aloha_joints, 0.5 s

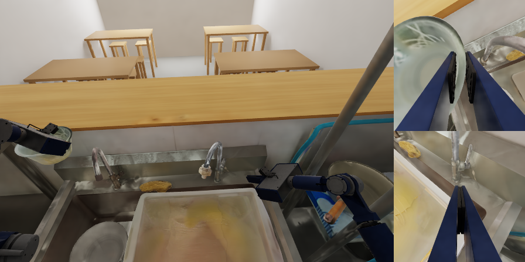R joints -83 67 81 -103 52 65 -35, 567 -190 397, 52 54 -66, 72 -70 0, 0. L joints -117 -74 94 -126 -14 113 8, 573 487 581, 61 4 -79, -26 -93 -25, 10. Torso joints 646. Base. Camera 114 -2 1032, 76 4 -65, 3 -100 -2
[-2.037, -1.285, 1.639, -2.199, -0.246, 1.978, 0.141, 0.11, -1.443, 1.168, 1.422, -1.803, 0.899, 1.126, -0.608, 0.00, 0.646, 0.000, 0.000, 0.000]

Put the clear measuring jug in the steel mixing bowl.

[-1.597, -1.246, 1.287, -2.361, -0.693, 1.797, 0.657, 0.00, -1.443, 1.168, 1.422, -1.803, 0.899, 1.126, -0.608, 0.00, 0.646, 0.000, 0.000, -0.001]
